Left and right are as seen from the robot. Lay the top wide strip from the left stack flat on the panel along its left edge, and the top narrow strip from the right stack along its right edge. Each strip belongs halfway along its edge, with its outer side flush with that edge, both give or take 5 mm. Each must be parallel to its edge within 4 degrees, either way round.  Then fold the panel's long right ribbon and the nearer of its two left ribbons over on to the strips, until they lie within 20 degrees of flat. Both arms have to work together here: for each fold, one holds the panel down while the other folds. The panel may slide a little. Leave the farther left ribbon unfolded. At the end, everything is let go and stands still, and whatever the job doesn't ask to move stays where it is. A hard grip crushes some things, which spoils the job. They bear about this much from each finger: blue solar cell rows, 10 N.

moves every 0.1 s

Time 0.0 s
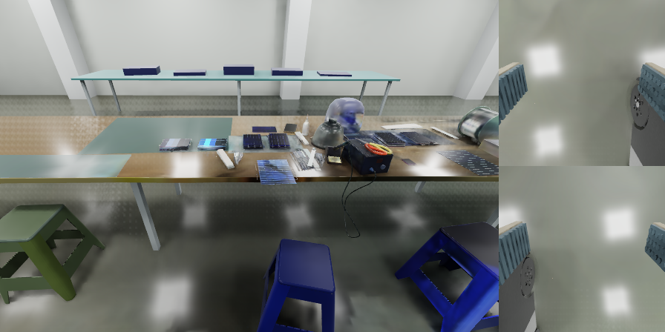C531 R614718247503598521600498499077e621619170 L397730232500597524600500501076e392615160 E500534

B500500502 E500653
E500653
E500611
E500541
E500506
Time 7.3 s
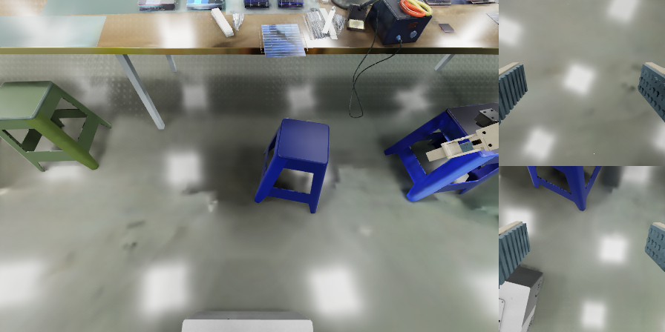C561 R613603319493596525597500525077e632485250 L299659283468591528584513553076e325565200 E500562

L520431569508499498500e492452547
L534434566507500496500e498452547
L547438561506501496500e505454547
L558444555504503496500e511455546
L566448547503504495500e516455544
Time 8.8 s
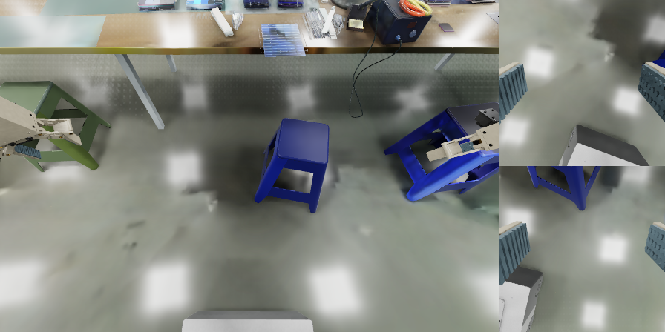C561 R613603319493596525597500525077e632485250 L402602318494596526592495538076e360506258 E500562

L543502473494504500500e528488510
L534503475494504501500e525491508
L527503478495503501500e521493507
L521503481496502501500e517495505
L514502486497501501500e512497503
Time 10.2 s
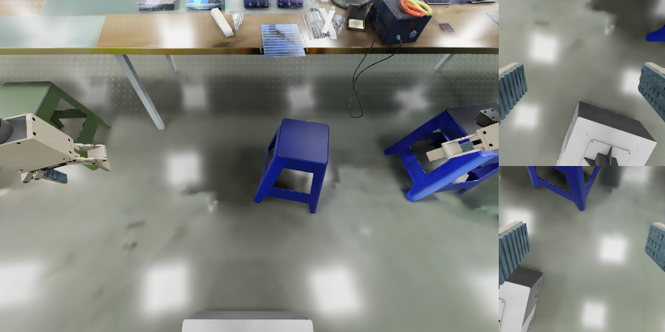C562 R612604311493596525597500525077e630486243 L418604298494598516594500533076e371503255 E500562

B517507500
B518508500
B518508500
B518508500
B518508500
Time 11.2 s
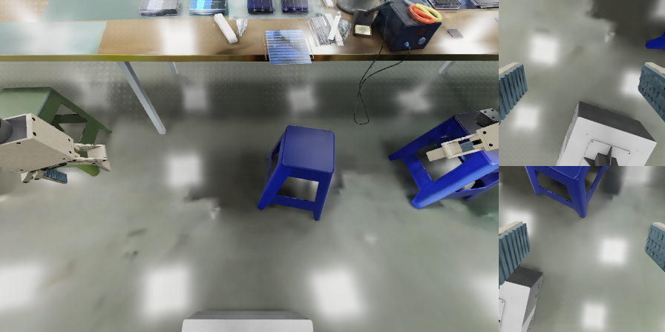C562 R614605313493596525597500526077e633487244 L420605297494598516594500534076e373504254 E500562

B519509500
B518509500
B518509500
B518508500
B518508500
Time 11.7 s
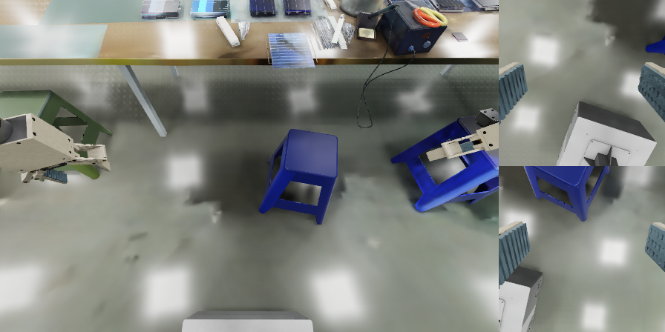C562 R612606314493596525597500525077e630488245 L417606300494598516594500534076e371504257 E500562

B518508500
B518508500
B518508500
B518508500
B518508500
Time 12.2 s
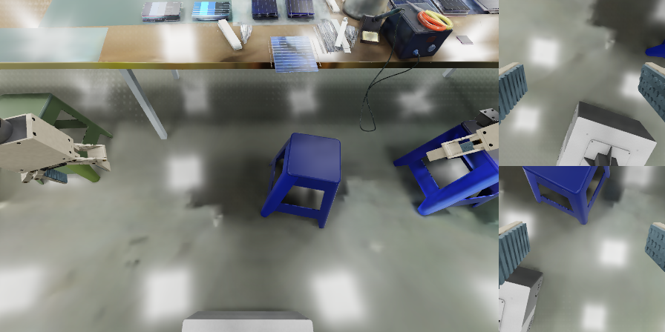C562 R610604315493596525597500526077e628486246 L415604300494598516594500534076e369503256 E500562

B518508500
B519508500
B519508500
B519508500
B518508500
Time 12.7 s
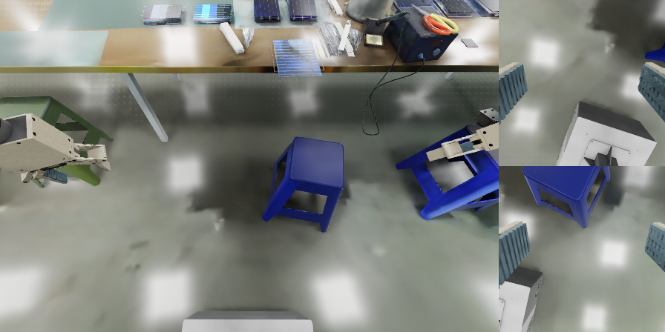C562 R611603309493596525597500525077e629485240 L417603296494598516594500533076e370501252 E500562

B518508500
B518508500
B518508500
B518509500
B518509500
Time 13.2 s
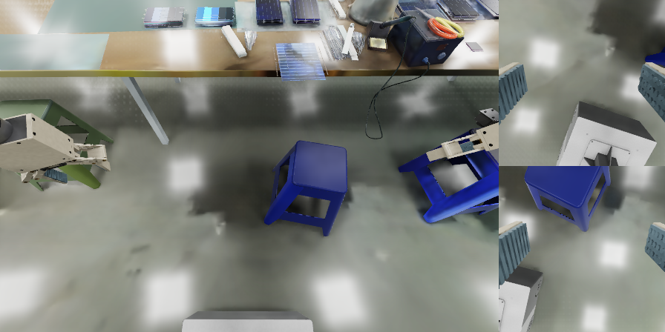C562 R614605311493596525597500524077e632486243 L420605299494598516594500533076e373503256 E500562

B518509500
B518508500
B518508500
B518508500
B519508500
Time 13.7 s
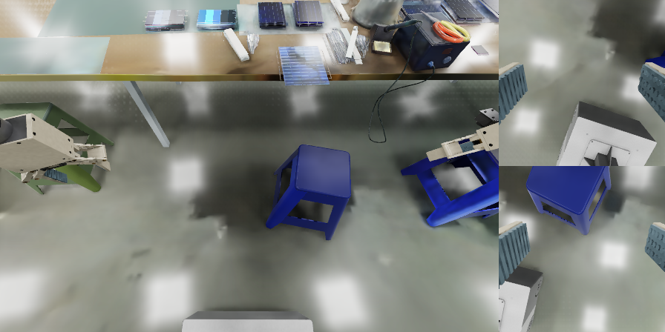C561 R613606320493596525597500526077e632487252 L418606305494598516594500535076e372504261 E500562

B519508500
B519508500
B518508500
B518508500
B518508500
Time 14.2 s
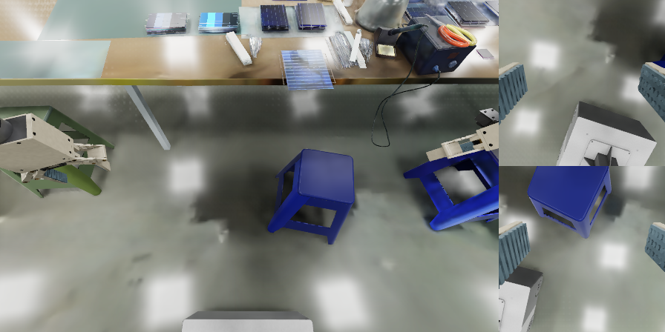C562 R610604314493596525597500525077e628486246 L415605300494598516594500534076e369503257 E500562

B518508500
B518508500
B518508500
B518508500
B518508500
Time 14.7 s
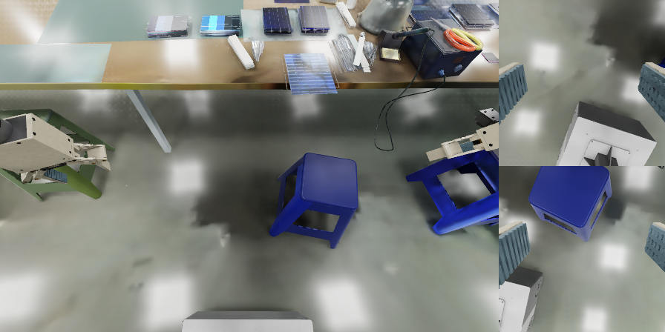C562 R607603315493596525597500525077e625485247 L413603302494598516594500534076e366502259 E500562

B519509500
B519509500
B519509500
B518508500
B518508500
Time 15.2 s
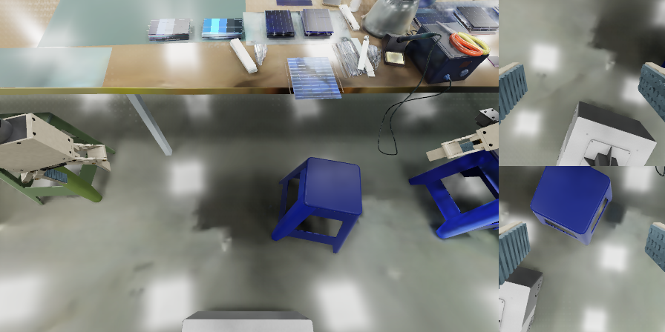C562 R609606315493596525597500525077e627487247 L415606301494598516594500534076e368504258 E500562

B518508500
B518508500
B518508499
B518508500
B518508500
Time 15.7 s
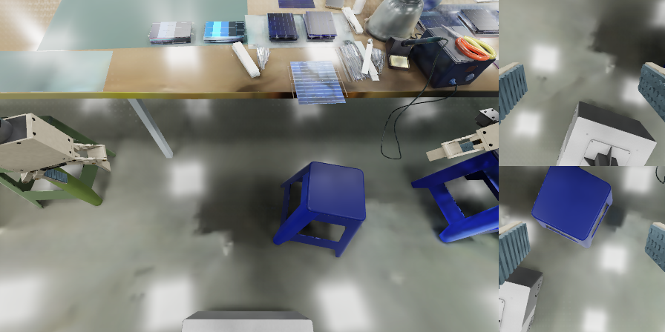C562 R610605314493596525596500526077e629487246 L416605298494598516594500535076e370503255 E500562

B518508500
B519508500
B519508500
B519508500
B518508500
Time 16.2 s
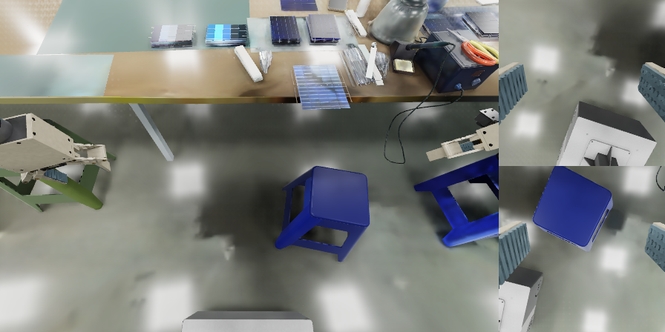C562 R608605313493596525597500525077e626487245 L414605299494598516594500534076e367504256 E500562

B518508500
B518508500
B518508500
B518509500
B518509500
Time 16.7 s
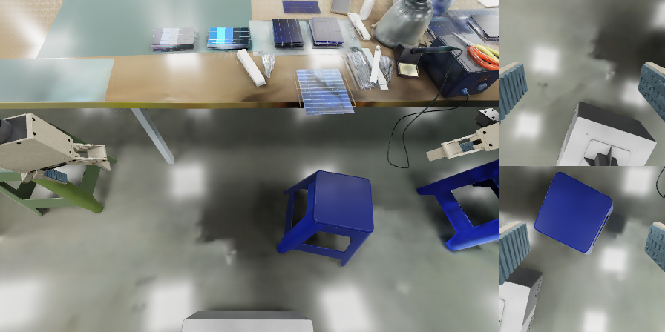C562 R615608310494596526597500523077e632489241 L421608301495598517595500531076e373506259 E500562

B518509500
B518508500
B518508500
B518508500
B519508500
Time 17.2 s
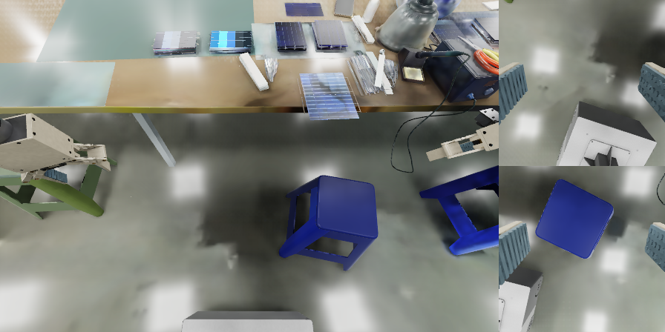C561 R607603316493596525597500524077e625485247 L412603304494598516595500533076e366502262 E500562

B519508500
B519508500
B518508500
B518508500
B518508500
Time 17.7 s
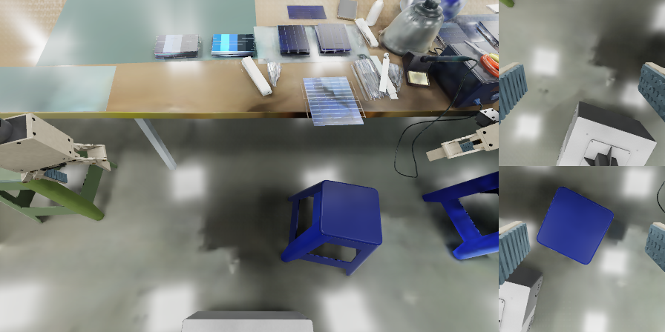C562 R610604312493596525597500524077e628485243 L415604301494598516595500533076e369502258 E500562

B518508500
B518508499
B518508500
B518508500
B518508500
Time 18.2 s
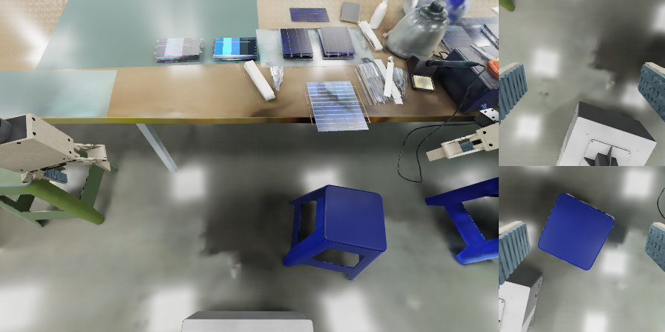C562 R609604314493596525597500526077e627486245 L414605299494598516594500534076e368503256 E500562

B518508500
B518509500
B518509500
B519509500
B519508500
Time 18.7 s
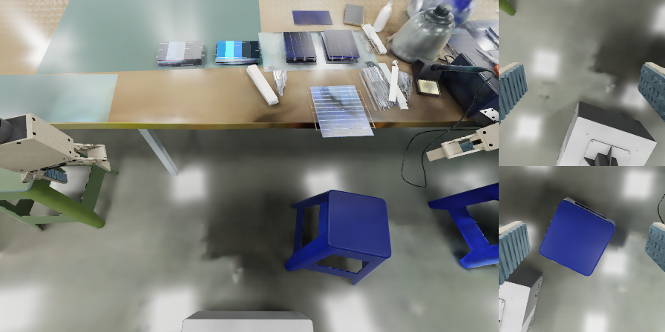C562 R609602318493596525597500525077e628483250 L415602304494598516594500534076e369500261 E500562

B519508500
B518508500
B518508500
B518508500
B518508500
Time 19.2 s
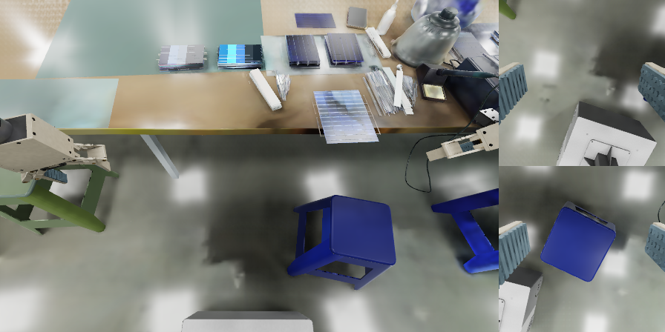C562 R611605316493596525597500525077e629487248 L417605302494598516594500534076e370503259 E500562

B518508500
B518508500
B518508500
B518508500
B519508500
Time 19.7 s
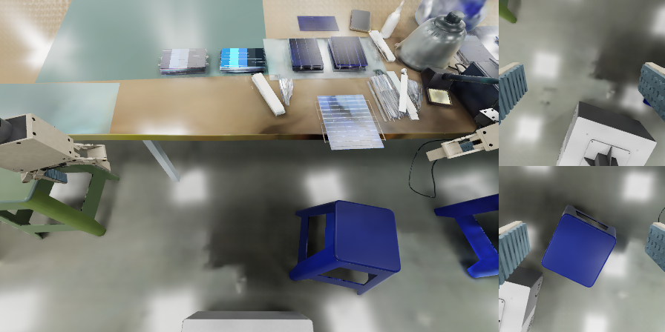C562 R610604314493596525597500526077e629486245 L416604298494598516594500534076e370502255 E500562

B519508500
B519508500
B518508500
B518509500
B518509500
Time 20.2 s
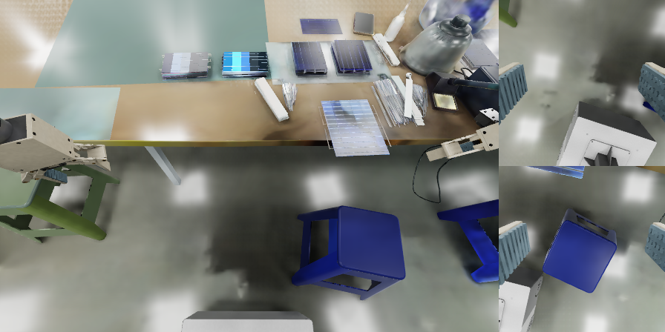C562 R614602316493596525597500525077e632484248 L419602303494598516594500533076e373500261 E500562

B518508499
B518508500
B518508500
B518508500
B518508500
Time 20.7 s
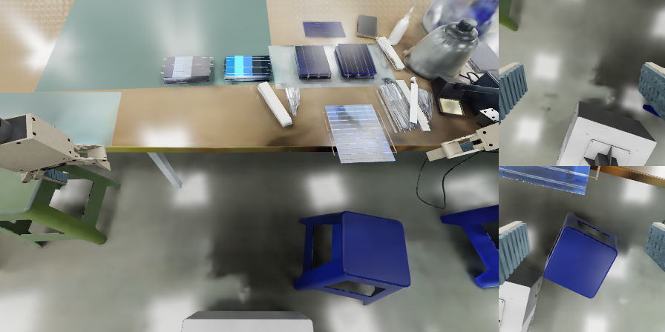C562 R613606313493596525597500525077e631488244 L419606298494598516594500534076e372505255 E500562

B518508500
B518508500
B518508500
B519508500
B519508500
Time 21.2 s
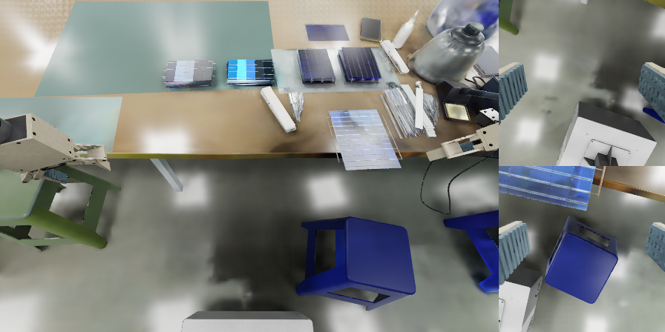C561 R606601317493596525597500525077e624483248 L412601303494598516594500534076e365500260 E500562

B519508500
B518509500
B518509500
B518509500
B518508500
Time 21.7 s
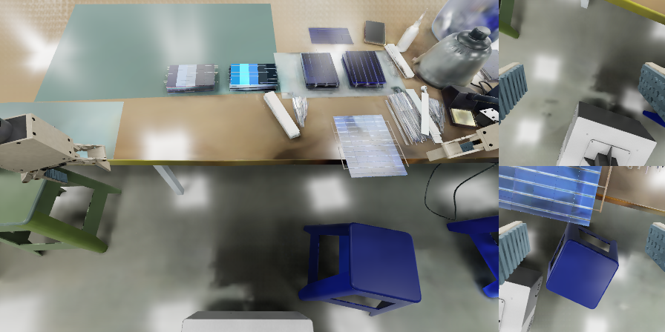C562 R607604315493596525597500524077e625486246 L413604304494598516595500532076e366502261 E500562

B519507500
B519506500
B519505500
B519504500
B519504500
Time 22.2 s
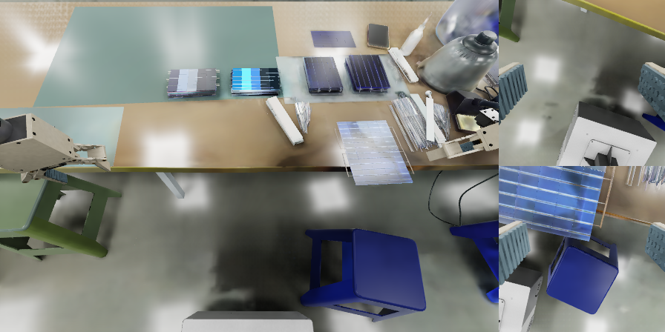C562 R608607314493596525597500525077e626488246 L413607301494598516594500533076e367505258 E500562

B519503500
B519503500
B520503500
B520504500
B520504500
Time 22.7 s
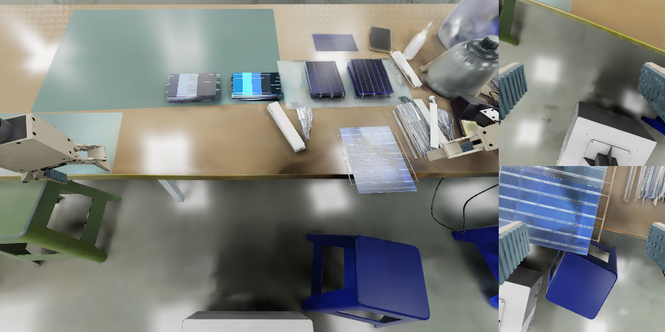C562 R608603310493596525597500526077e627485242 L414603296494598516594500534076e368501252 E500562

B519504500
B519504500
B519504500
B519504500
B519504500
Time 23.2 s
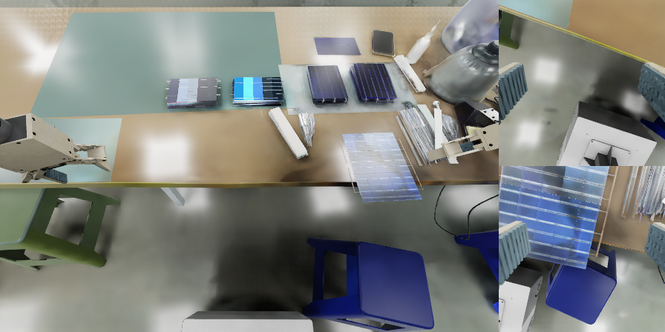C562 R609605314493596525597500525077e627486245 L414605301494598516594500533076e368503258 E500562

B519503500
B519503500
B520503500
B520504499
B520504500
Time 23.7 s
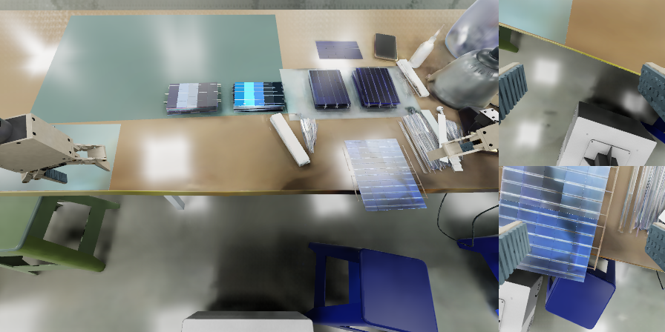C562 R610607313493596525597500525077e628488244 L416607300494598516594500533076e369505257 E500562

B520504500
B519504500
B519504500
B519504500
B519503500
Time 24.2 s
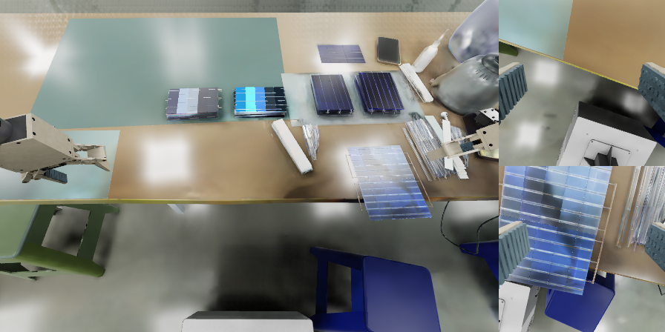C563 R609606313493596525597500526077e628488245 L415606298494598516594500534076e369505255 E500562

B519503500
B519503500
B519504500
B520504500
B520504499
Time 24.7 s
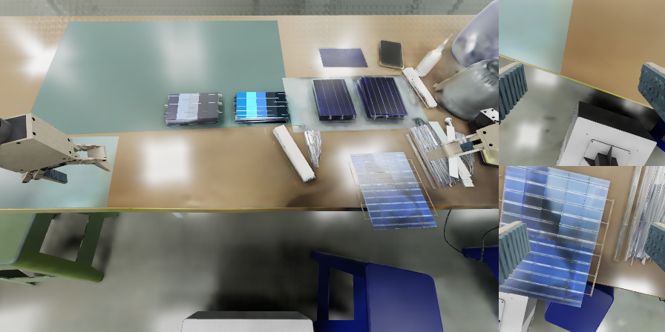C562 R613605314493596525597500525077e630486245 L418605302494598516594500533076e371503259 E500562

B520504500
B519504500
B519504500
B519504500
B519503500
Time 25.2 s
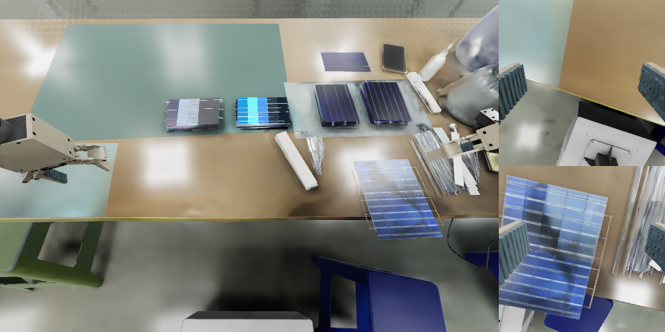C562 R610605315493596525597500525077e628487246 L415605302494598516594500533076e369503259 E500562

B519503500
B519503500
B519504500
B520504500
B520504500
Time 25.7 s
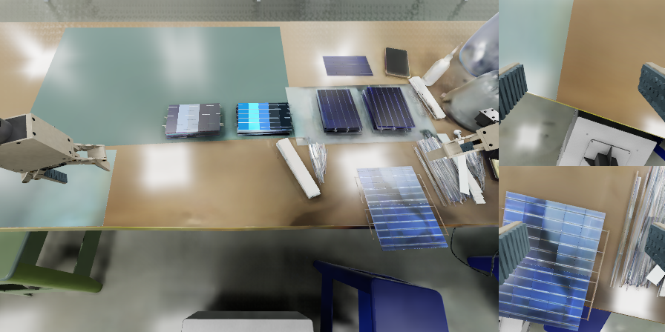C562 R611605315493596525597500525077e629487247 L416605302494598516594500533076e370504259 E500562

B520504500
B520504500
B519504500
B514503500
B509502500
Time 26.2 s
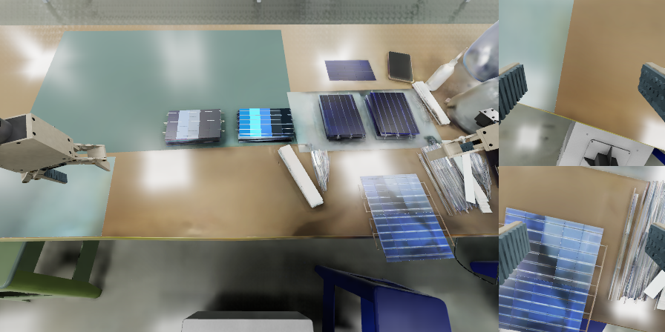C562 R613605314493596525597500526077e631486246 L418605300494598516594500534076e372503256 E500562

hold
hold
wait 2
R506502500499502499495
R511504501498505500495
R510504501498504500500
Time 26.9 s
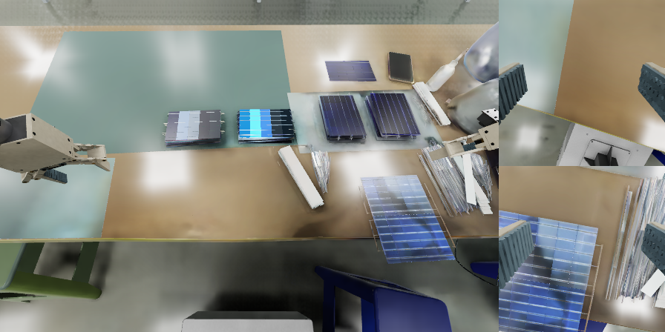C562 R615605314494597524598501522073e631487247 L418605300494598516594500534076e372503256 E500562

R511504500498504500493
R513505500497506500494
R513505500497506500495
R513505500498505500500
R512504500498505500500
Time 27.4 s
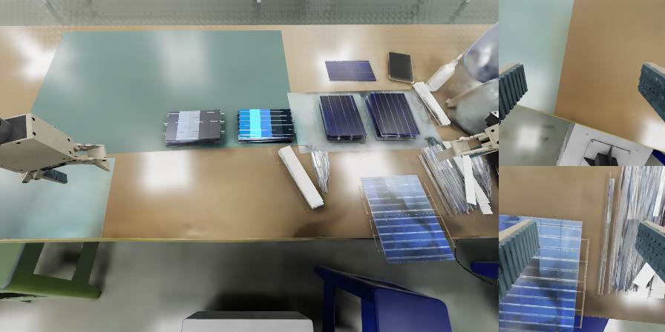C562 R622608314496598520599501512067e632489248 L418605300494598516594500534076e372503256 E500562

R512504500498505500492
R513505500498505500492
R513505500497506500494
R513505500497506500500
R513505500498506500500
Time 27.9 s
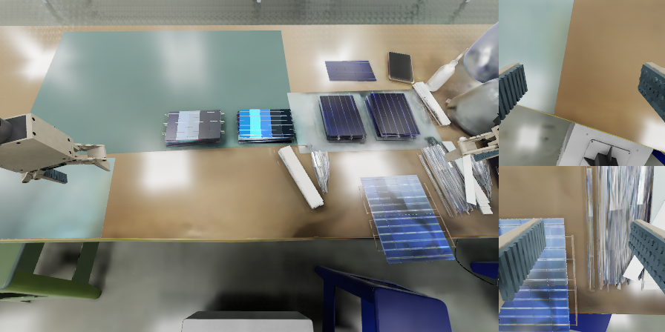C562 R629610314498599516600502501059e633492251 L418605300494598516594500534076e372503256 E500562

R508503500499503500500
R508503500498503500493
R511504500498505500493
R513505500498506500495
R513505500497506500500
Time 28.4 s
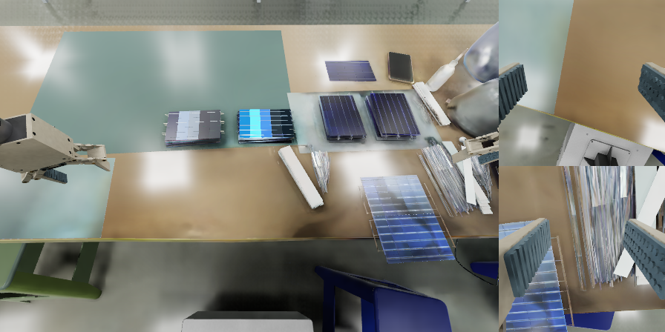C562 R635612314499599512600502492053e634495252 L418605300494598516594500534076e372503256 E500562

R513505501497505500500
R508504501499503500500
R508504500499503500493
R511504499498505500493
R513505500498506500495
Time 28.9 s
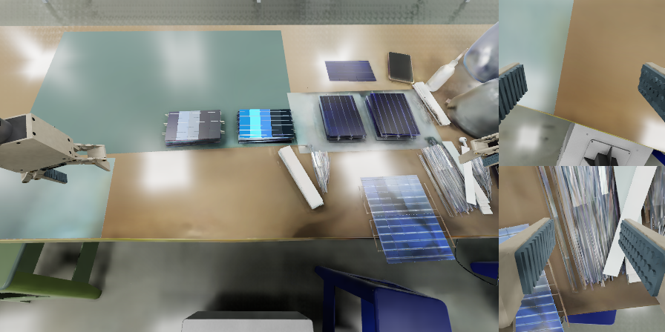C562 R640614315500600509599501484047e635498255 L418605300494598516594500534076e372503256 E500562

R512505500498505500500
R511504500498504500500
R509503500498504500500
R508503500498504500494
R508503500498503500494
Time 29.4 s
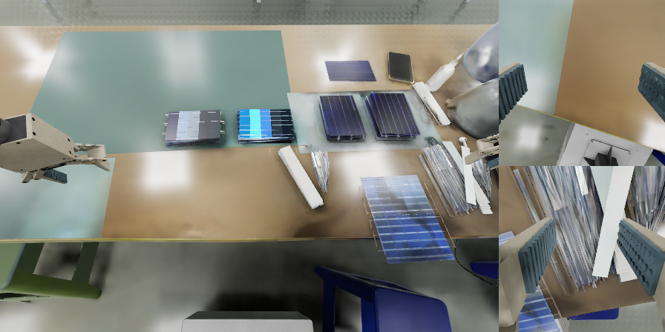C562 R645616315500600505597501477043e636502257 L418605300494598516594500534076e372503256 E500562

R507503500499503500495
R506503500499503500500
R506502500499503500500
R506502500
R505502500499502500500
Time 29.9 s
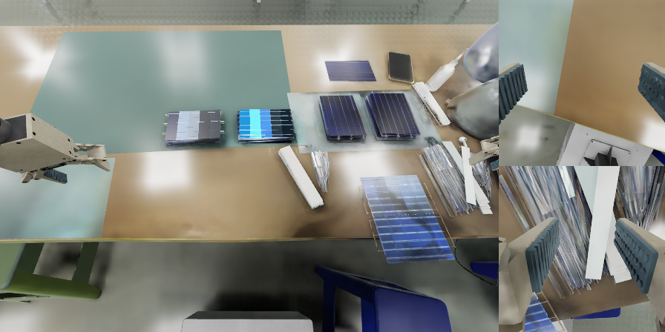C562 R649617315500600503596501472041e637504258 L418605300494598516594500534076e372503256 E500562

R504502500
R504502500499502500500
R504502500
R503502500
R502501500499501500500
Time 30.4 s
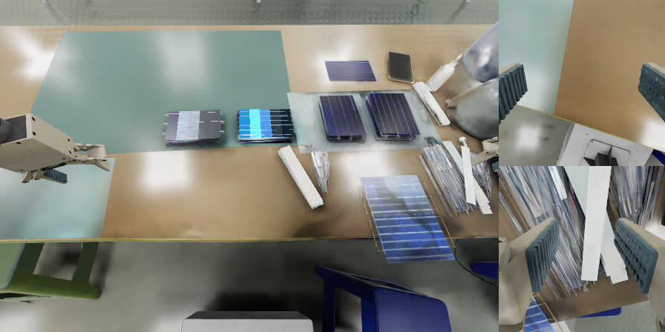C562 R650618315500600502595500470041e638506259 L418605300494598516594500534076e372503256 E500562

R502501500
R502501500
R502501500500501500500
R502501500
R503501500499501500500
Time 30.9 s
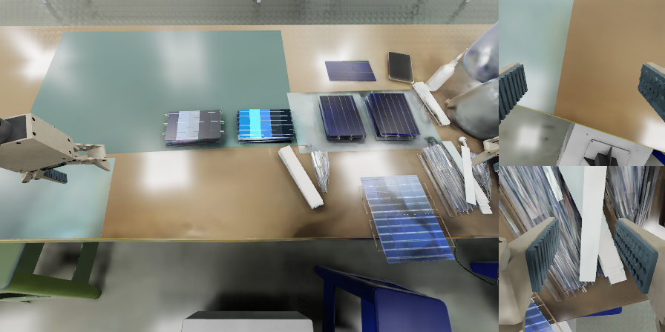C562 R651618315500600501595500468041e638507259 L418605300494598516594500534076e372503256 E500562

R503501500
R502501500500501500500
R502501500
R502501500499502500500
R502501500
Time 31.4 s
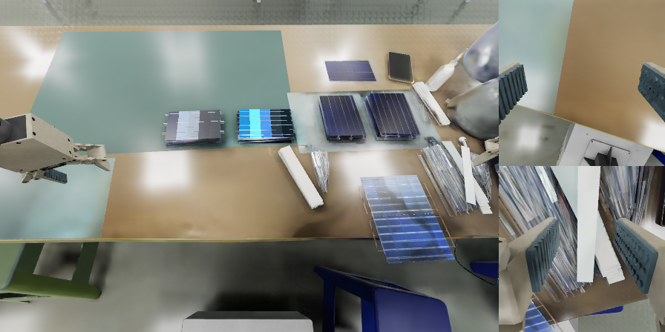C562 R653619315500600500594500466041e638508260 L418605300494598516594500534076e372503256 E500562

R502501500
R502501500
hold
hold
hold
hold
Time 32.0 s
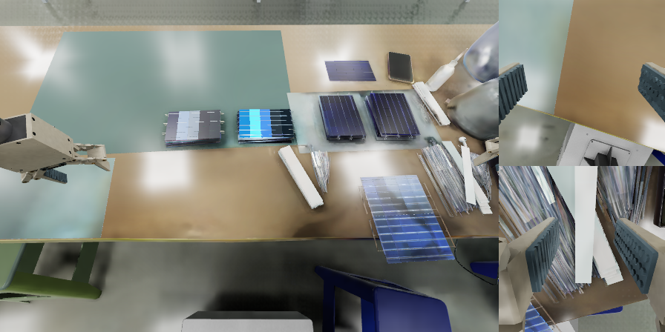C562 R653619315500600500594500466041e638509260 L418605300494598516594500534076e372503256 E500562

R500501500500500500486
R500502500500500500486
R500503500500500500491
R499503500
R499502500
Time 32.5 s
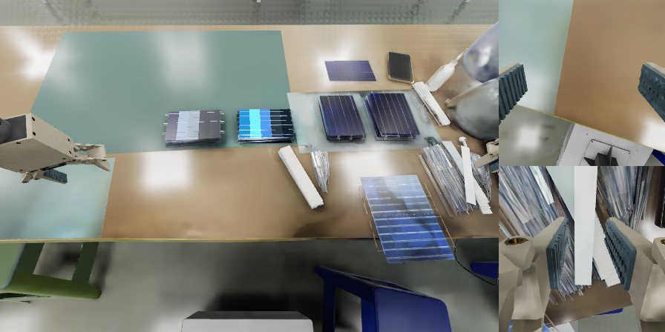C562 R653620315500600500594500466027e639509260 L418605300494598516594500534076e372503256 E500562

R500502500
R500503500
R499502500
R499502500500500500489
R500502500500500500489
